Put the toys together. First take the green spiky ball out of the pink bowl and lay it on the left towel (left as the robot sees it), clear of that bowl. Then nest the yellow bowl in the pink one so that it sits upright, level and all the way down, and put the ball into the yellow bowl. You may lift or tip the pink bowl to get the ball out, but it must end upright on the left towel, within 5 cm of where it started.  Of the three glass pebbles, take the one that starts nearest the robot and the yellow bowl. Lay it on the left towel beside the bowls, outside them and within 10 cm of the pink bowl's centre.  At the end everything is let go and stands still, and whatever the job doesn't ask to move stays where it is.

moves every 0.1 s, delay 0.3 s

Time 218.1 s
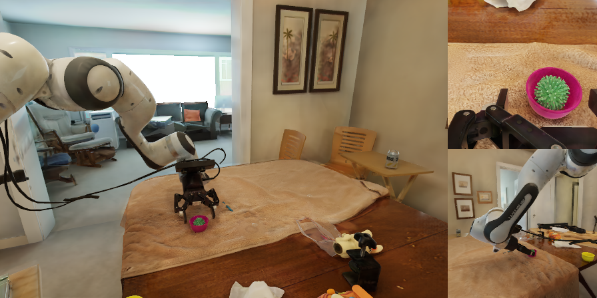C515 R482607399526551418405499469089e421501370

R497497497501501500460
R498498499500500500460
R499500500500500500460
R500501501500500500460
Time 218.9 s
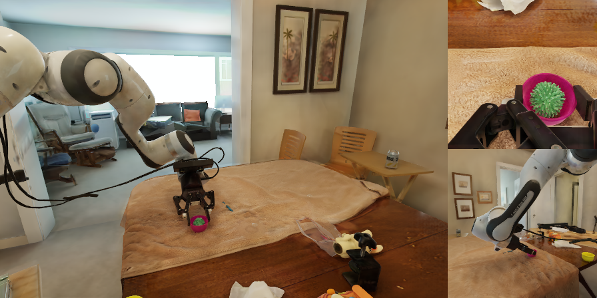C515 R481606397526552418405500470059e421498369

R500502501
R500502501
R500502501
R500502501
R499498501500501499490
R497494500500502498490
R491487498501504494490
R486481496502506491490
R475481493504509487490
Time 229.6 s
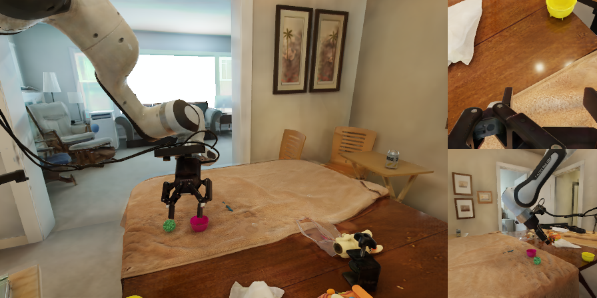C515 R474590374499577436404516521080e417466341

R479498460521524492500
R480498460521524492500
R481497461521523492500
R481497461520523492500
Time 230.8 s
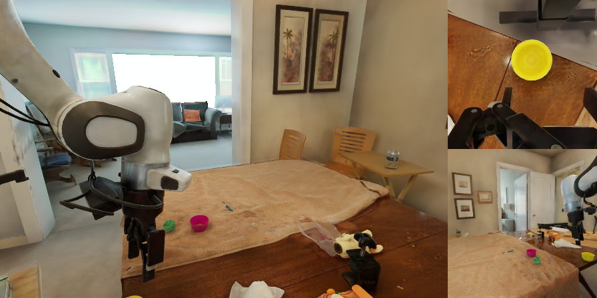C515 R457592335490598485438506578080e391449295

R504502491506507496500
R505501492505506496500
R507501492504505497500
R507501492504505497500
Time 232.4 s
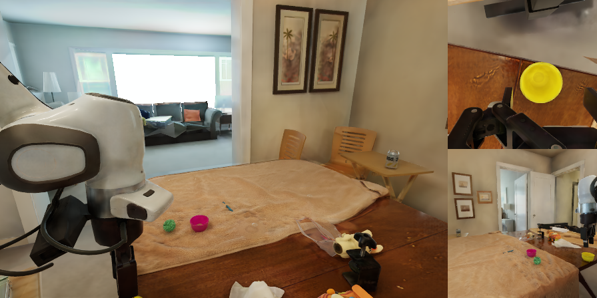C515 R454595328494600496448500586080e383450287

hold
hold
R501504500
R501507500
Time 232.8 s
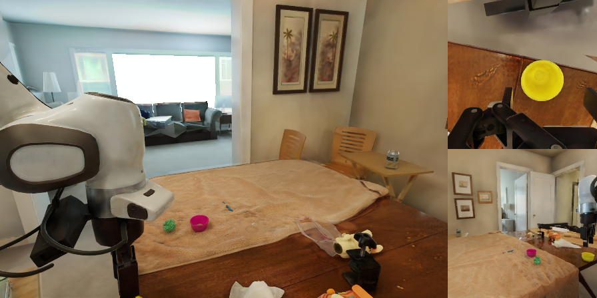C515 R455595328494600497448500586080e383450287

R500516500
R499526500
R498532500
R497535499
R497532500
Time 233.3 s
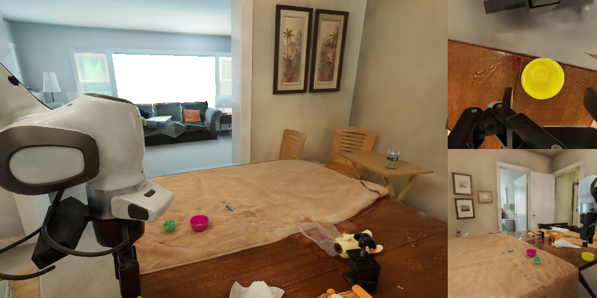C515 R456596328495600498448500585080e384450288

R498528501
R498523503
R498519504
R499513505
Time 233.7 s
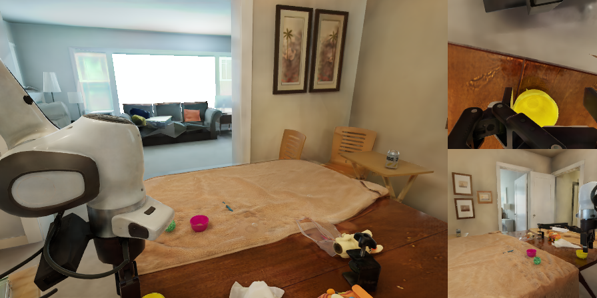C515 R455604327496600497448500585080e392449294

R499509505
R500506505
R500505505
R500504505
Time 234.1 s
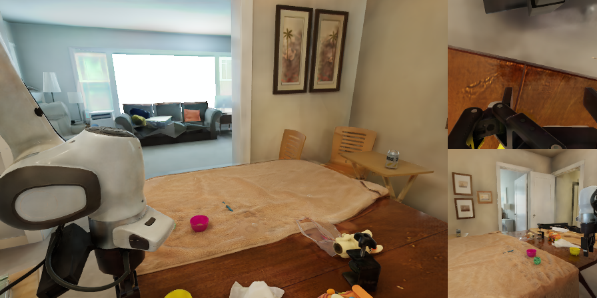C515 R455608327495600497447500585080e398450298

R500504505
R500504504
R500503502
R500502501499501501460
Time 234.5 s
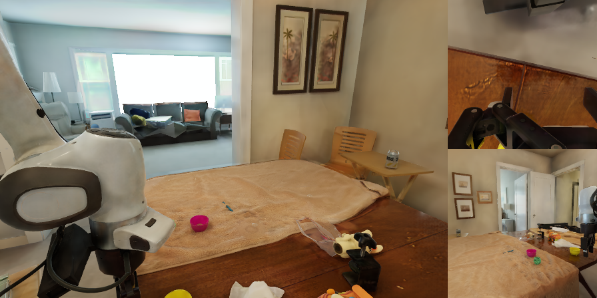C515 R455608327495600497448500585080e399450299

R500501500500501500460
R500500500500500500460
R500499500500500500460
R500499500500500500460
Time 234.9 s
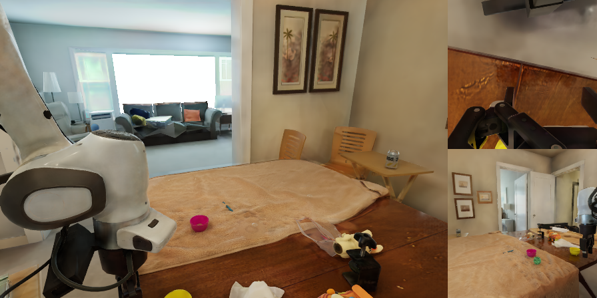C515 R455609328494600496448500585066e400450300

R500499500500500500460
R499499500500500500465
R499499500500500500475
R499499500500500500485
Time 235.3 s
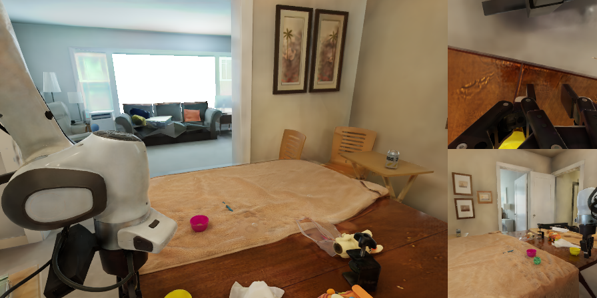C515 R455609328494600496448500585025e401450301

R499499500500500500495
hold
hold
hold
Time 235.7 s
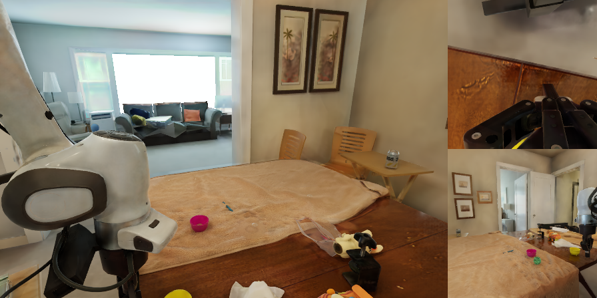C515 R455609328494600496448500585000e400450300

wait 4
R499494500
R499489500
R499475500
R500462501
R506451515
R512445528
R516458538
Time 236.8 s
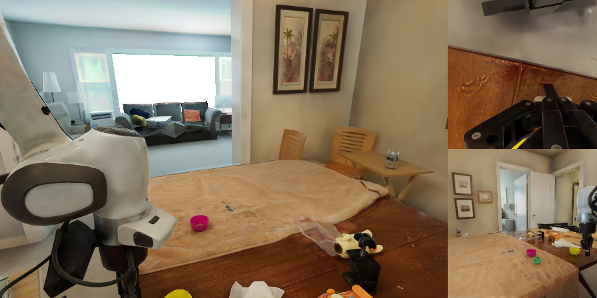C515 R455607329493600496447500585000e397450298

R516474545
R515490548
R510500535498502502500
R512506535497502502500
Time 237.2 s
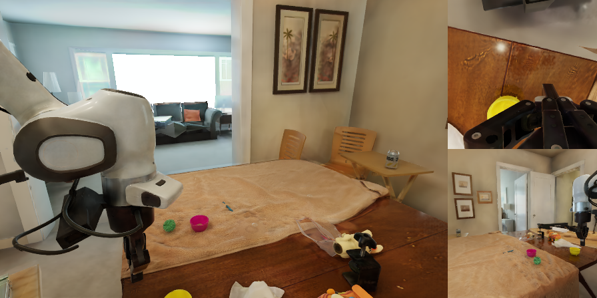C515 R458593336495600498447500585000e387450290

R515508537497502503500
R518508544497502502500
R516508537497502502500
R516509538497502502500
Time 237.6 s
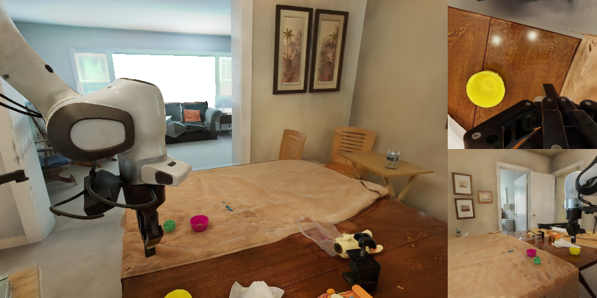C515 R461590347496600499447499585000e390449294

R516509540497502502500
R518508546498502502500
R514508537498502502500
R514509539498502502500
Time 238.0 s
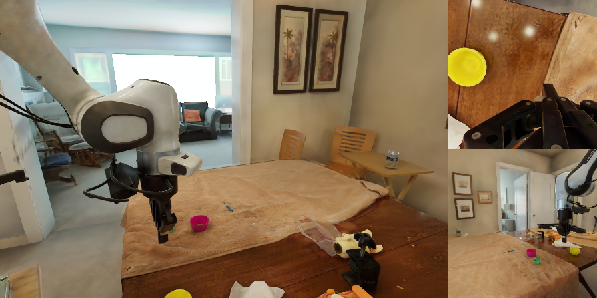C515 R466590359496600498447499585000e397450303

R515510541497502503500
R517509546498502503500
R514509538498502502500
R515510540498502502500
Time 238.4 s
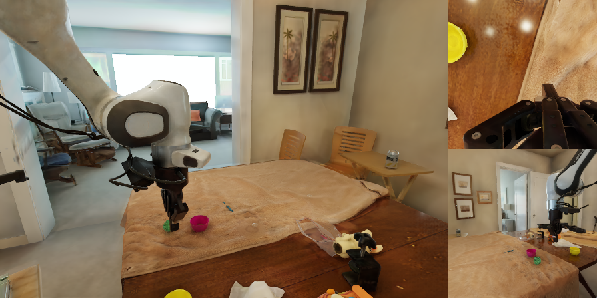C515 R470590370496600498447499585000e402451311

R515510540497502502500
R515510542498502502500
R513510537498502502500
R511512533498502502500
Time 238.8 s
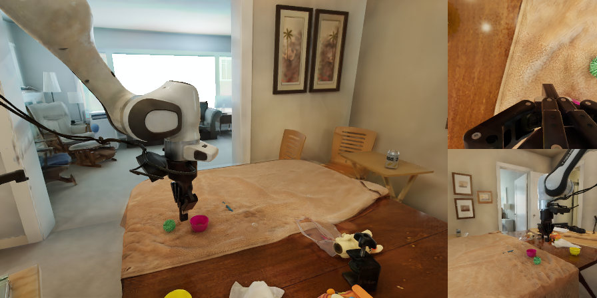C515 R474590380496600498447500585000e406453317

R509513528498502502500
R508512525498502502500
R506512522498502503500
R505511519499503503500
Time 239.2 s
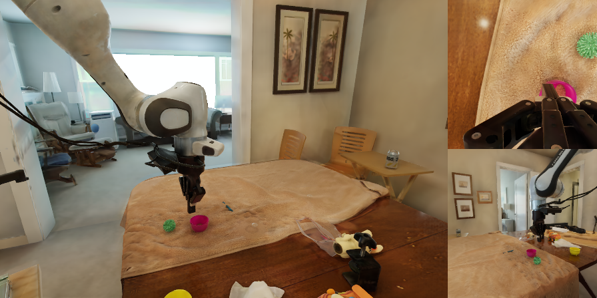C515 R478590390496600497446500584000e410456325

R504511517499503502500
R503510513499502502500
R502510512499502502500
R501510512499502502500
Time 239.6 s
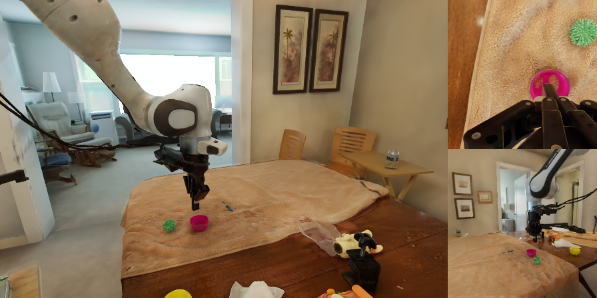C515 R480591394496600497447500585000e413457328

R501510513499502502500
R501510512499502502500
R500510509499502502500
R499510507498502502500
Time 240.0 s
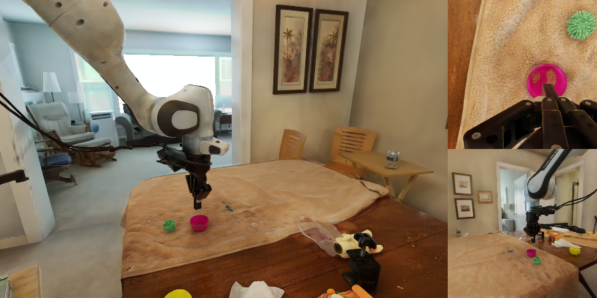C515 R481592397496600497447500585000e414458330

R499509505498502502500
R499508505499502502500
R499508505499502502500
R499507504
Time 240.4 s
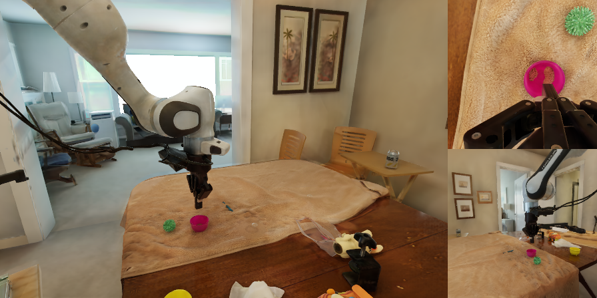C515 R481592398496600497447500585000e414459331

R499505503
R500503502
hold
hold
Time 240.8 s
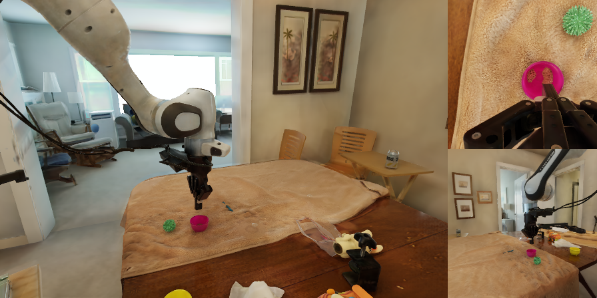C515 R481594399494600496448500585000e415460332

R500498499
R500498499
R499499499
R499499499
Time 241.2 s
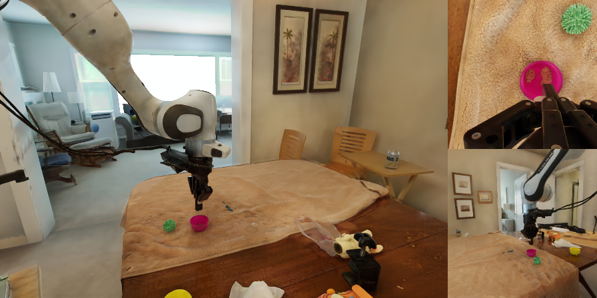C515 R481595400494600496448500586000e416461333

R499499499
R499499499
R499499499
R499499499
R499499493500500500540
R499499488500500500540
R498499473500500499540
R498499459501500499540
R499498462501500498540
R499497458502498497540
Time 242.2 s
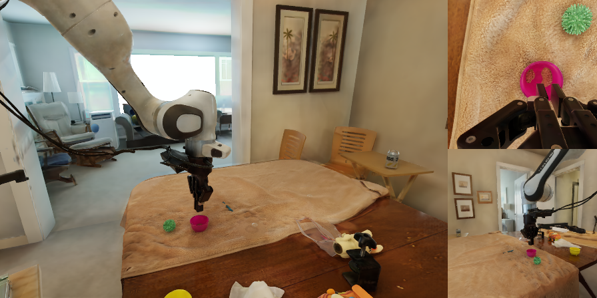C515 R481595399493600496448500586018e416460333

R499498455502497497540
R498499450502497496533
R500499458502497496523
R499498457502496496513
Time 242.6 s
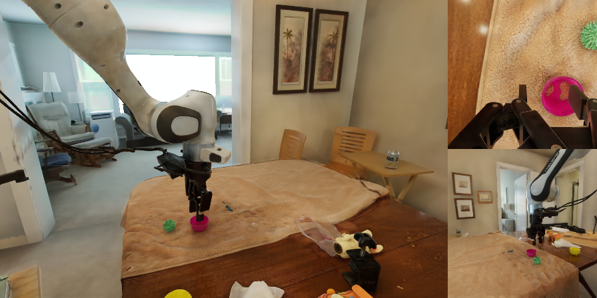C515 R480595389492600496451500587056e414458328

R499498455502496496500
R499498450502496495500
R500498458502496496500
R499498456502496496500
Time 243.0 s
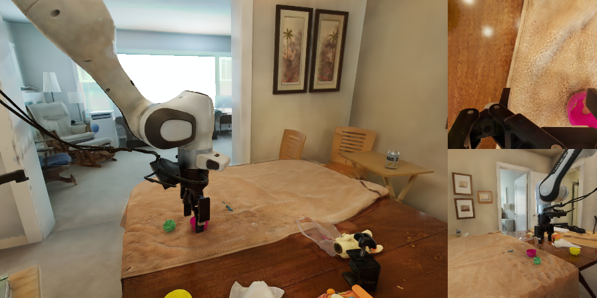C515 R479595377493600496451500587084e412455322

R499498455502496496500
R499498450502496495500
R499498459502497495500
R499498458502497496500
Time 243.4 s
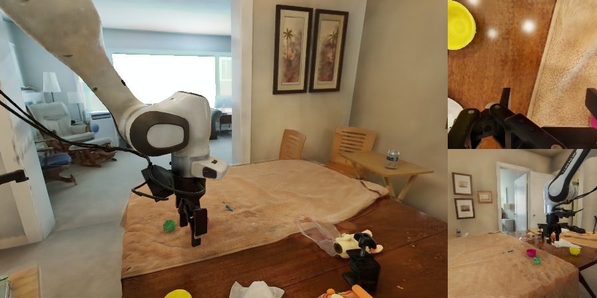C515 R479595363494600497451500587084e408453315

R498498457502496496500
R499498455502496496500
R500498460502496496500
R499498465502496496500
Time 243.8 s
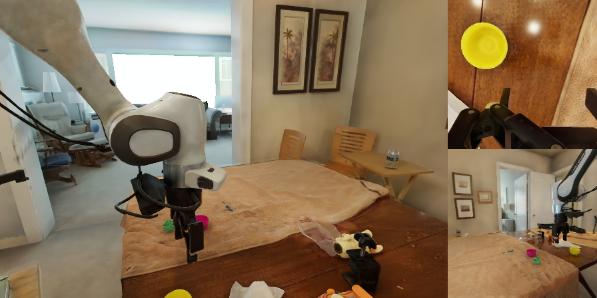C515 R478596351495600498451500587084e406451309

R499498471502496495500
R500498475502496495500
R500499479502496496500
R501499482501496496500
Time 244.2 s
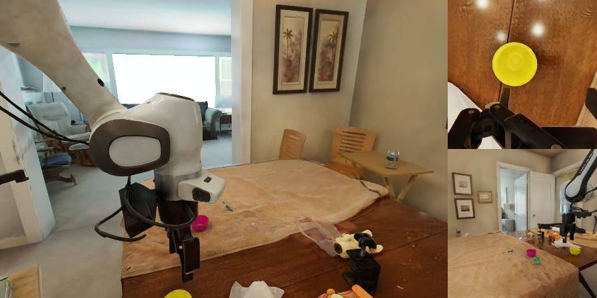C515 R477596341496600498451499587084e403450304

R502499484501496496500
R502499488501496496500
R502499488501497497500
R502499488501497497500
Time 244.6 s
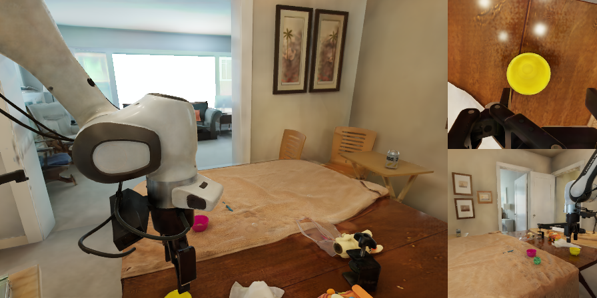C515 R477596336497600499451499587084e401450301

R503499487501496497500
R503499487501496497500
R503499489501496496500
R502499492501496496500
